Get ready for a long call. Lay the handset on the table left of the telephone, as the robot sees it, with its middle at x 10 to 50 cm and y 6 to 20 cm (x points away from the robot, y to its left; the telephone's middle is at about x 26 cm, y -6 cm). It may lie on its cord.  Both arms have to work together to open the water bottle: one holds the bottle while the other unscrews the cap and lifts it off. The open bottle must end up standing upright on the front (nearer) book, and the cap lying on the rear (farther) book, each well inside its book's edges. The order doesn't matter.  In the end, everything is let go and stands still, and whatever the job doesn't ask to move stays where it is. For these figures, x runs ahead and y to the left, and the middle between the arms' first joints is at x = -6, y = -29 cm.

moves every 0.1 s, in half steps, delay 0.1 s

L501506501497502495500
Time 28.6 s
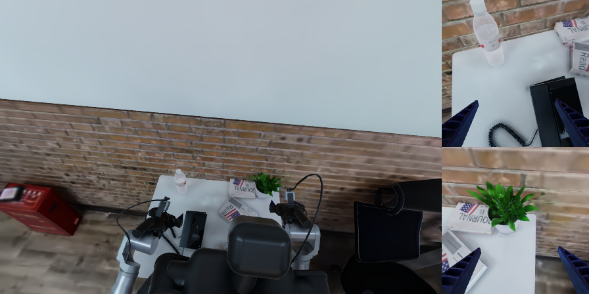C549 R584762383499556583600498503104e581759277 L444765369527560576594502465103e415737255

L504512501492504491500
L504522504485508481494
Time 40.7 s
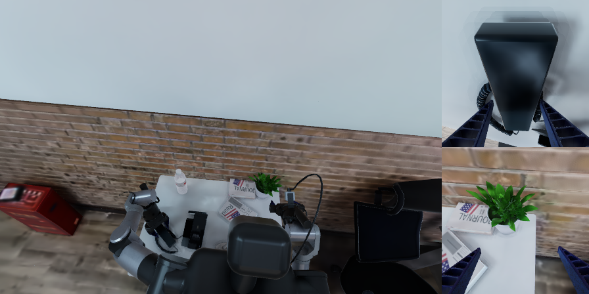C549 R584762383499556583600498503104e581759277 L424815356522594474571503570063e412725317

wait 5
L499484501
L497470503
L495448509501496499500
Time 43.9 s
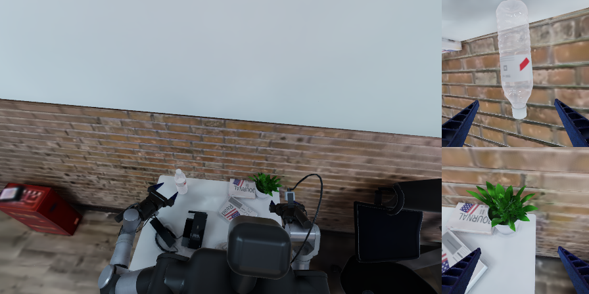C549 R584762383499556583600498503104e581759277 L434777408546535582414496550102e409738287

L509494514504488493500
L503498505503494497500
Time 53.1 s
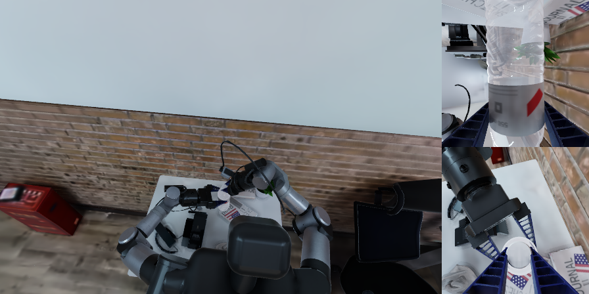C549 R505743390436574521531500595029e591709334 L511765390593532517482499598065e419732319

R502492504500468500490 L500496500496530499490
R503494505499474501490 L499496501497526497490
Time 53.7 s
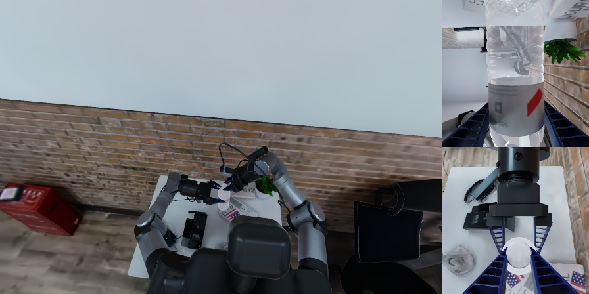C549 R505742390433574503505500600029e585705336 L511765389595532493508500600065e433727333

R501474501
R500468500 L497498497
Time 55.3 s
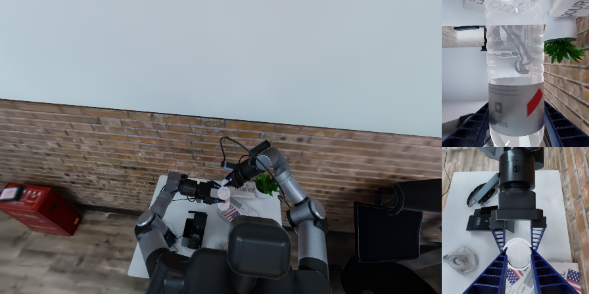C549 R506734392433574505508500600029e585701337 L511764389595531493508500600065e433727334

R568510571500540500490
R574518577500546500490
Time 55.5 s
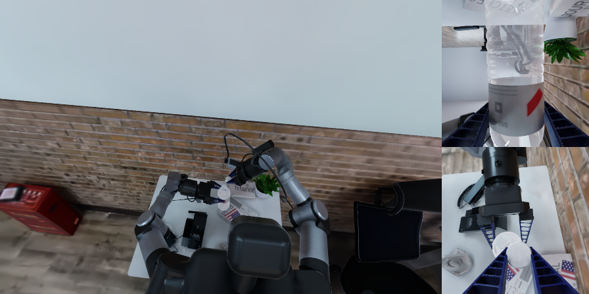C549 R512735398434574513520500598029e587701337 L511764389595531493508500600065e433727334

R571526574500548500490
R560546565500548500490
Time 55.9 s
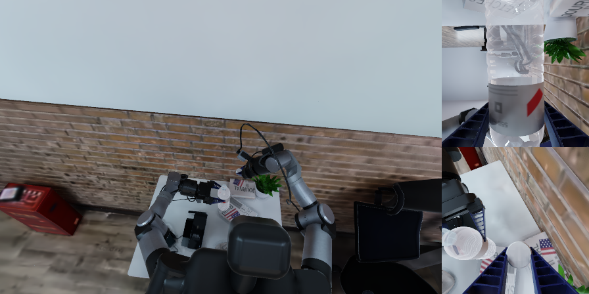C549 R526741414443574536554500584029e593704334 L511764389595531493508500600065e433727334

R519604533501546499490
R510618522499544499490
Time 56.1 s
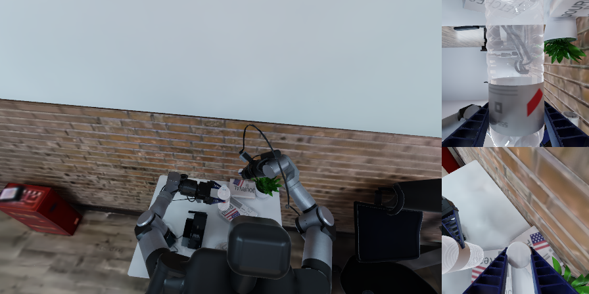C549 R530750419451574547569500573029e594709333 L511764389595531493508500600065e433727334

R505618521499544499490e469570483
R507620522499546499490e455568484
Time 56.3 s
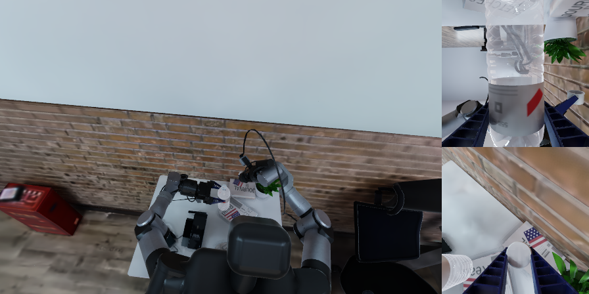C549 R531762422460574554580499560029e592715331 L511764389595531493508500600065e433727334

R505620521499548501490
R511622523499546501490
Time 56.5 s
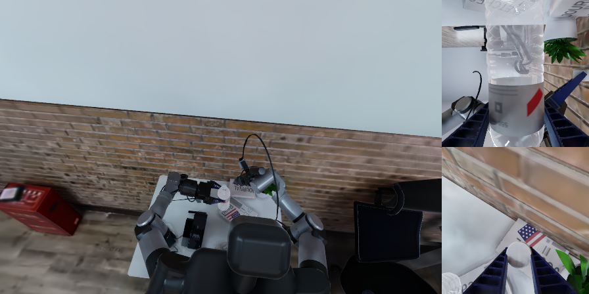C549 R532774425471574561590499544029e587722330 L511764389595531493508500600065e433727334

R511626521497544500490
R511612512497532497490
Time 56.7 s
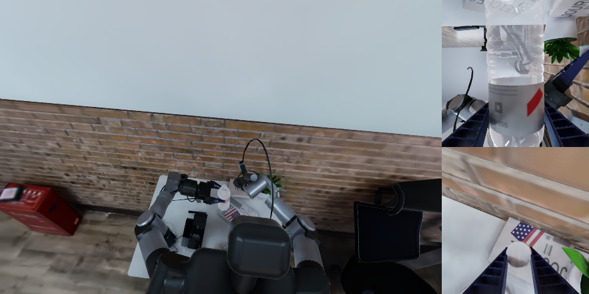C549 R533786428481573565596500528029e580726329 L511764389595531493508500600065e433727334

R506598505497518497490
R506570505499508499490
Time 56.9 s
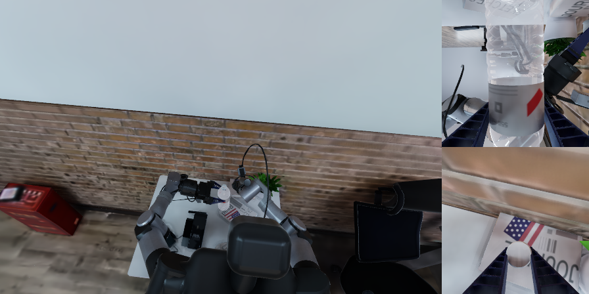C549 R533797429487574566598500518029e572728329 L511764389595531493508500600065e433727334

R506552500
R503532500
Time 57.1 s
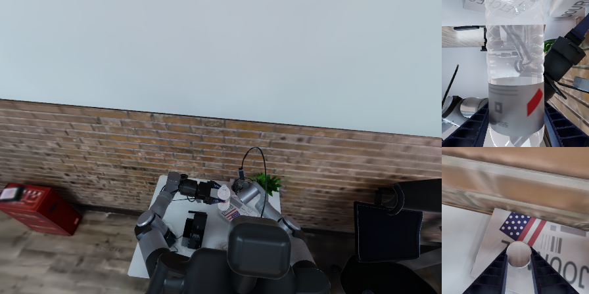C549 R534803430489574566599500516029e567728329 L511764389595531493508500600065e433727334

R500524497
R501512499500500500526
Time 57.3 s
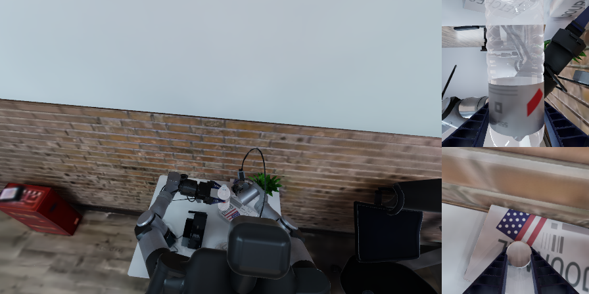C549 R534806430489574566599500516029e565728329 L511764389595531493508500600065e433727334

R500506497500500500526
R499502499500498500521
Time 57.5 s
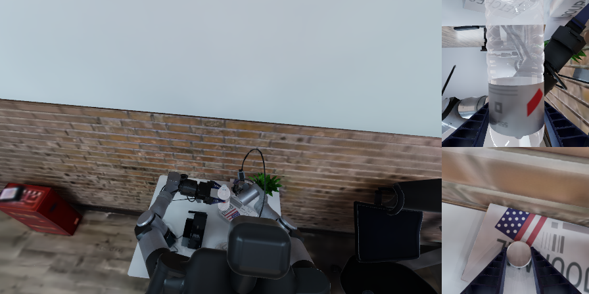C549 R534807430489574566599500516041e564728329 L511764389595531493508500600065e433727334

hold
hold
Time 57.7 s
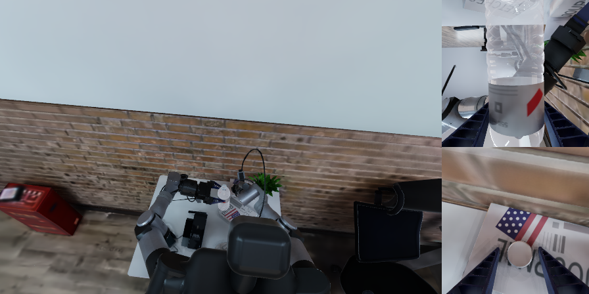C549 R534807430489574566599500516053e565728329 L511764389595531493508500600065e433727334

hold
hold
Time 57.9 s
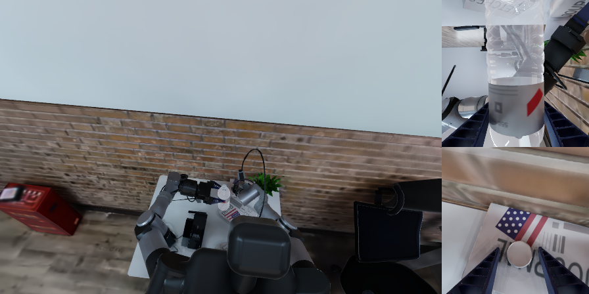C549 R534807430489574566599500517053e565728329 L511764389595531493508500600065e433727334

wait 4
R500484497
R501468496
R501432493
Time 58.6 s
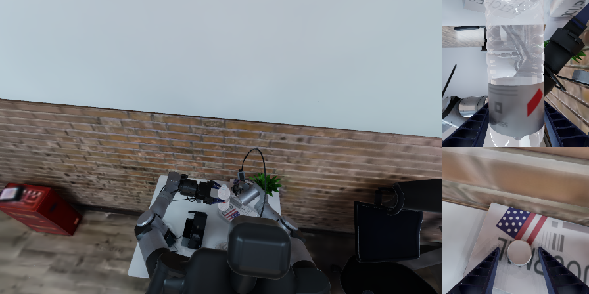C549 R534805429489574566599500516053e567728328 L511764389595531493508500600065e433727334

R499404489
R500382492 L513502498
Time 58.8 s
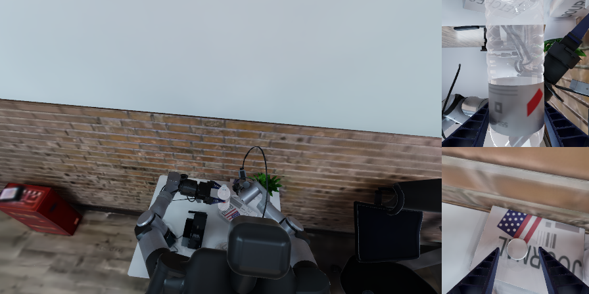C549 R535795428490575566599499516053e574728328 L511764389595531493508500600065e433727333

R501378490 L528504496
R511374491 L556508488499502501490
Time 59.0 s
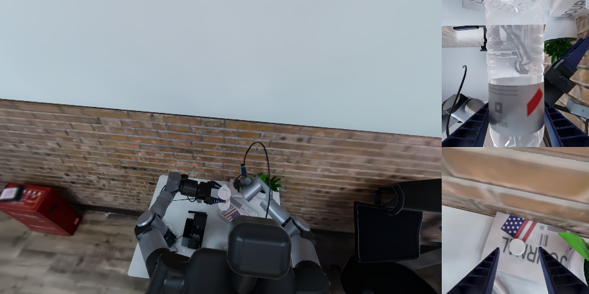C549 R536786426489575565599500516053e579727329 L512764389595531493507500600065e433728333

R514374491 L576512484
R521376492 L583512483500502503490
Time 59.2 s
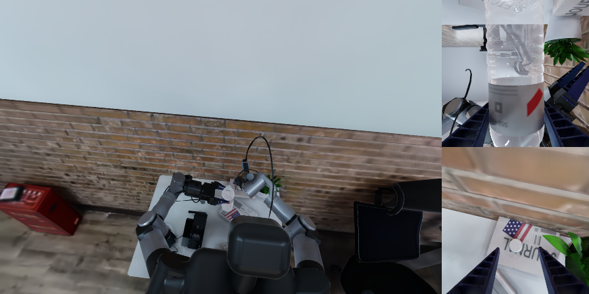C549 R537774425489575565599500517053e583723330 L519766388595532492508501600065e435729333

R521378492 L580514486
R519394493 L555524490
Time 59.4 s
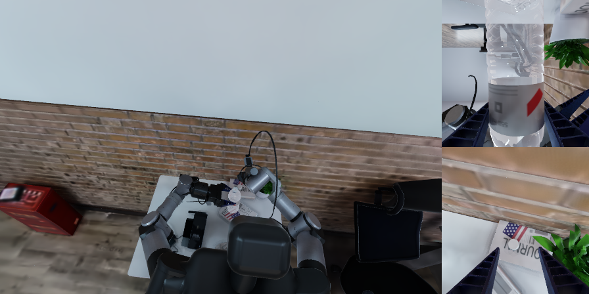C549 R540762424489575565599500517053e586719331 L527767387594532492508502600065e437730333

R515410495 L531534493503500503490
R511440497 L510540501
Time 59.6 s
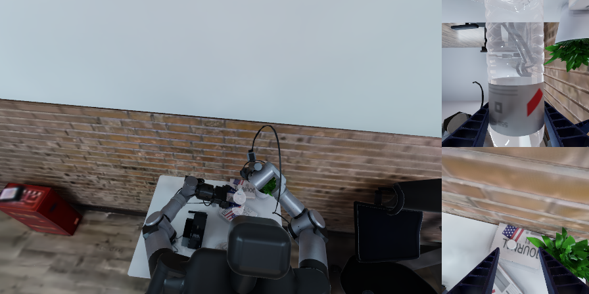C549 R542752423489575566599500517053e589715332 L532770385594532492508501600065e440732334

R507460498 L503538500e528514498
R501482499 L500530500
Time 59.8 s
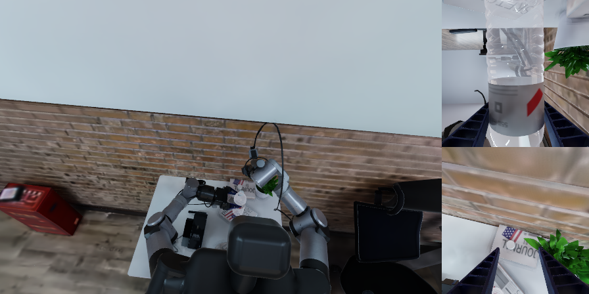C549 R543747422489574566599500517053e590713333 L533774385594534492508500600065e442733333

R500490500 L499516504
L499508504500500500536
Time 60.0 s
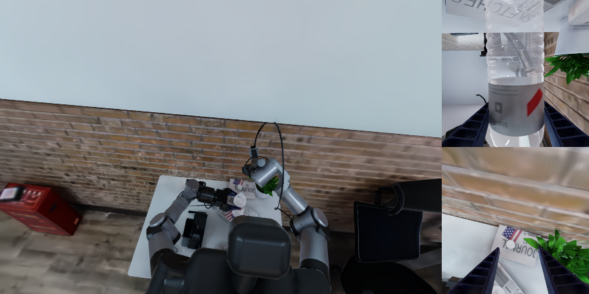C549 R543745422489574566599500517053e590712333 L533776385594534492508501600065e444734333

L503504503500500500536
L501504501501500501530
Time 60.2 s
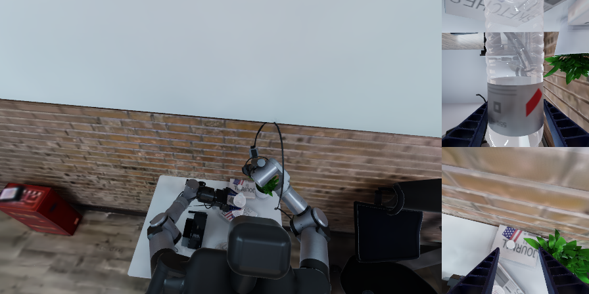C549 R543745422489574566599500517053e590712333 L533776385594533492508501600080e445734333

L499506501501500501509
L499506501
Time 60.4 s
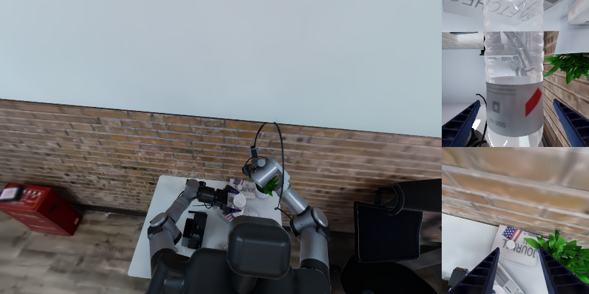C549 R543745422489574566599500517053e590712333 L533776385594533492508501600099e445734333

L499506501
hold
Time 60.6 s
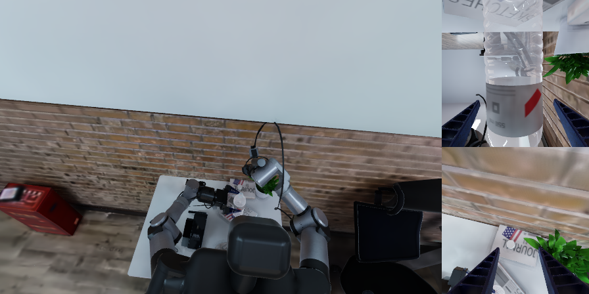C549 R543745422489574566599500517053e590712333 L533776385594533492508501600099e445734333

hold
hold
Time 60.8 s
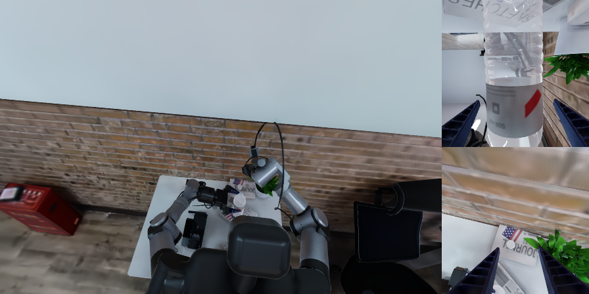C549 R543745422489574566599500517053e590712333 L533777385594533492508501600099e445734333

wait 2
L486492501
L472482502
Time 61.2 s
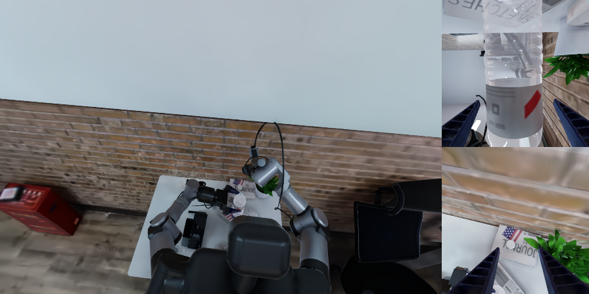C549 R543745422489574566599500517053e590712333 L533777385594533492508500600099e445734333

L448462504
L432444504
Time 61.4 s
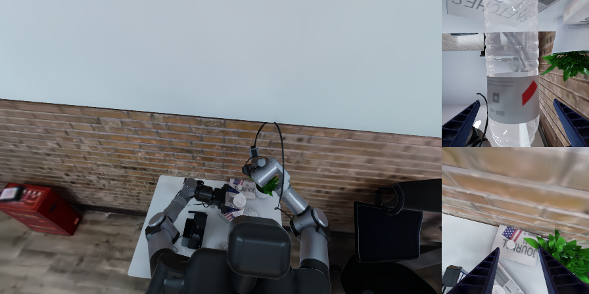C549 R543745422489574566599500517053e590712333 L529774386594534492508500600099e441733333

L441434503
L457432500
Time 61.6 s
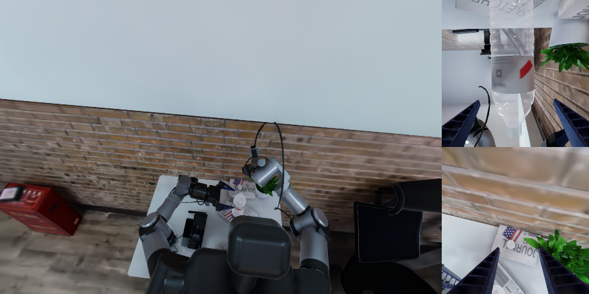C549 R543745422489574566599500517053e590712333 L522768387594534493508500600099e436730332

L476450497
L486468498
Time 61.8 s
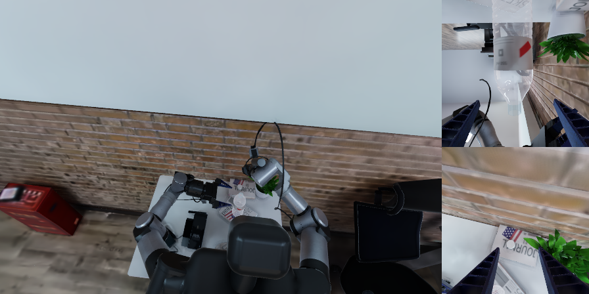C549 R543745422489574566599500517053e590712333 L518761387594534493508500600099e431728332

L496486496
L497496497
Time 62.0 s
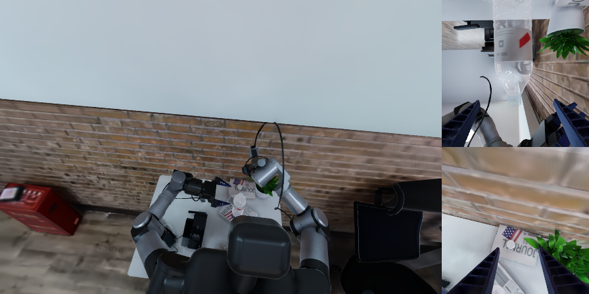C549 R543745422489574566599500517053e590712333 L517758387594534492508500600099e430727332

hold
hold
